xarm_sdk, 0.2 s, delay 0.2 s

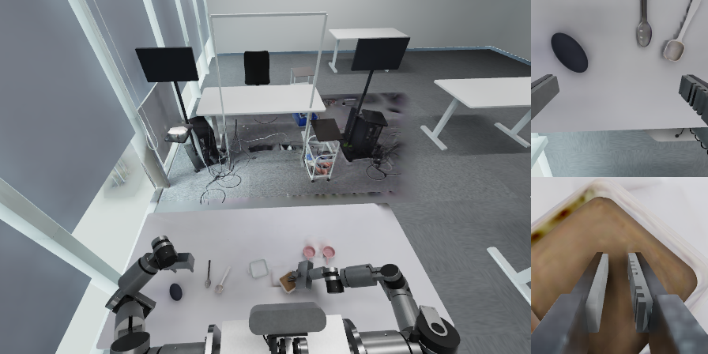R 388 -104 56, 17 60 -78, 96 -27 1, 12. L 382 431 262, 2 -4 -100, -2 -100 3, 78. Camera -61 43 1345, 70 -3 -72, -5 -100 -1
right.set_servo_cartesian([387.6, -104.2, 56.4, 179.6, -38.8, 74.4])
right.set_gripper_position(135)
left.set_servo_cartesian([382.2, 430.7, 262.0, 178.0, -1.1, -1.3])
left.set_gripper_position(845)

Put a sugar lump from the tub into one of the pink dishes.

right.set_servo_cartesian([386.6, -106.3, 50.4, 180.0, -39.3, 74.1])
right.set_gripper_position(128)
left.set_servo_cartesian([382.3, 430.6, 262.0, 178.1, -1.1, -1.3])
